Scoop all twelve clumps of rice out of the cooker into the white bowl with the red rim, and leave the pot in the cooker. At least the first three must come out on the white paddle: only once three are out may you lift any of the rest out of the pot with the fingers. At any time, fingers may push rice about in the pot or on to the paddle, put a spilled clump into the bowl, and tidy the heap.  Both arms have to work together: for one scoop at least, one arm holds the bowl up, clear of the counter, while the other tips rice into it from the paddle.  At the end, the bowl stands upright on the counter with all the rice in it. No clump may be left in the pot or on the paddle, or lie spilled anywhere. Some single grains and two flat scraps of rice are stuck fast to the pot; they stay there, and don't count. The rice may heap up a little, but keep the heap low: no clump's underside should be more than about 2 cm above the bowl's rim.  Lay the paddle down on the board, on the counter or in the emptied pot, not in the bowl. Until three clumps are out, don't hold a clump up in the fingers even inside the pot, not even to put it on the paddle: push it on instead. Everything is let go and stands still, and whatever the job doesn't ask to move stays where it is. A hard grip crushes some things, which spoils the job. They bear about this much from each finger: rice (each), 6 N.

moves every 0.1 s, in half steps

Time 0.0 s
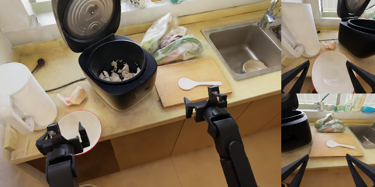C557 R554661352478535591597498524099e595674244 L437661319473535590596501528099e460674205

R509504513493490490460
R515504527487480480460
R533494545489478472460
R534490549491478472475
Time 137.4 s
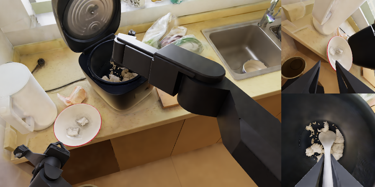C557 R486660386494596528598512482016e539595323 L430673306479563575559447561040e464675205

R488508497503498497490
R487514494
R484516491503498497490
R482518491505498497490
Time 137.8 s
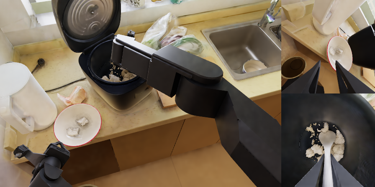C557 R485661387494595531598512482016e538595322 L430673306479563575559447561040e464675205

R482518489
R485520487505498497490
R487520488509500496490
R500500500500500500490
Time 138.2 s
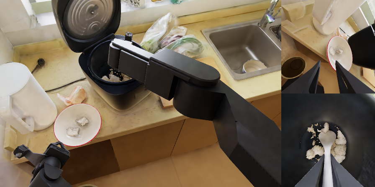C557 R484662386496593535598511482016e537597322 L430673306479563575559447561040e464675205

R500500500500500500490
R501498504
hold
hold
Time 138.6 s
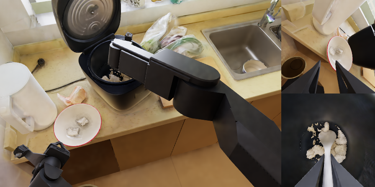C557 R484662386495594535598512482016e537597322 L430673306479563575559447561040e464675205

hold
R498498499509500496490
R496498499519502493490
R494496500520500495490
R493488504518500497490
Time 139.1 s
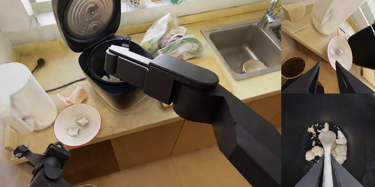C557 R483663385499590543598510481016e537600321 L430673306479563575559447561040e464675205

R496482507515500498490
R497478510513500498490
R497472512513500499490
R497468512513500499490
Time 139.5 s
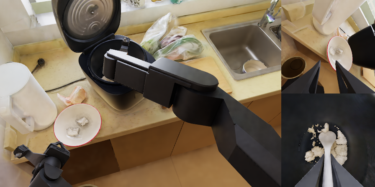C557 R483664384501587549598509480016e537602321 L430673306479563575559447561040e464675205

R496462513513498499490
R497458516513498499490
R501462519511498499490
R505462520511500499490
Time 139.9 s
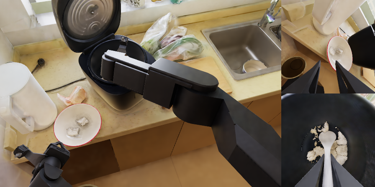C557 R482662384502585552598509481016e538602321 L430673306479563575559447561040e464675205

R504462516511502499490
R499460510515500500490
R494460507516500501490
R495468503515500500490
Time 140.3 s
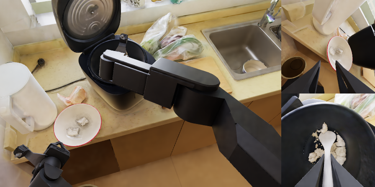C557 R482658385504581558598509481016e538602321 L430673306479563575559447561040e464675205

R496476501513500499490
R497484503510498501490
R498486506
R502488507
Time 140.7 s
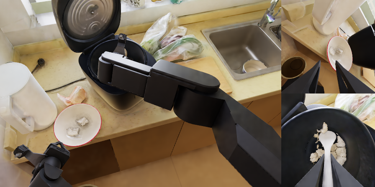C557 R481656385504578562598510481016e539603321 L430673306479563575559447561040e464675205

R505490506
R505490506
R502490507
R503492505
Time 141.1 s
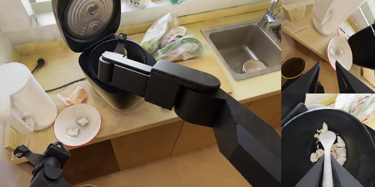C557 R481656385503578562598511482016e539603322 L430673306479563575559447561040e464675205

R503492505
R503494505
R503496505
R503498503
R503498503
R501498502
R501498502
R503498503
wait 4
R499502502
R497506503501498498490
R494510505501496498490
R494512507500496500490
R500500500500500500490
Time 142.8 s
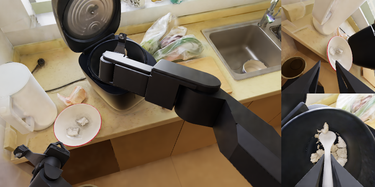C557 R481656385502578562598511483016e540604322 L430673306479563575559447561040e464675205

R500500500
hold
hold
hold
R499500502495496503490
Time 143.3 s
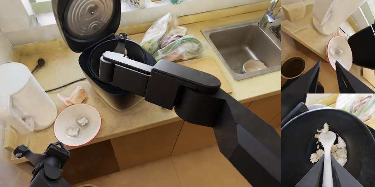C557 R481657385501578562598511483016e540603322 L430673306479563575559447561040e464675205

R501498504490494505490
R505498506491496504490
R499494504495496503490
R496500501498494501490
